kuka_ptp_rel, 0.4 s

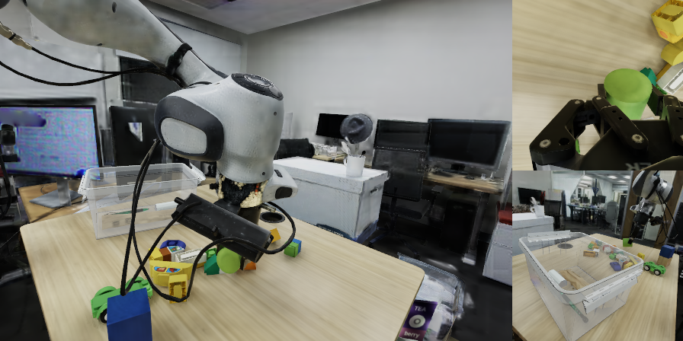R joints -4 22 -38 -118 44 125 -80, 480 -316 79, 19 27 -94, -23 95 23, 51. Camera 147 -606 371, 79 57 -24, 60 -80 5

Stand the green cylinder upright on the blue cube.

PTP_REL {A1 7.01, A2 3.36, A3 -3.82, A4 11.86, A5 -22.65, A6 -17.31, A7 16.86}
GRIP(11.6)
